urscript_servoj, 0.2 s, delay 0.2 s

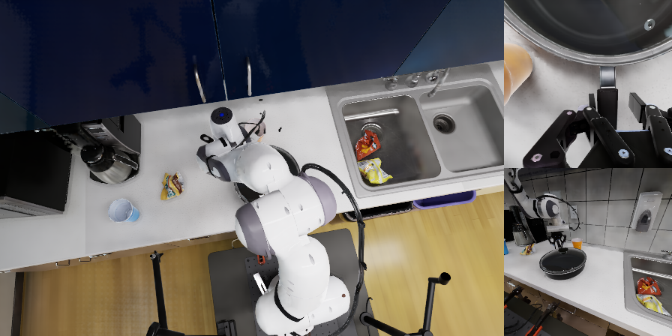R joints 4 27 9 -119 -6 145 -33, 570 132 67, -2 1 -100, -74 67 2, 48. Camera 133 115 1221, 30 -6 -95, -18 -98 0
servoj([0.0713, 0.4671, 0.1504, -2.0789, -0.0968, 2.5271, -0.5833])
rq_move(114)

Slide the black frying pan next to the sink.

servoj([0.0815, 0.4964, 0.1373, -2.0535, -0.1050, 2.5444, -0.5744])
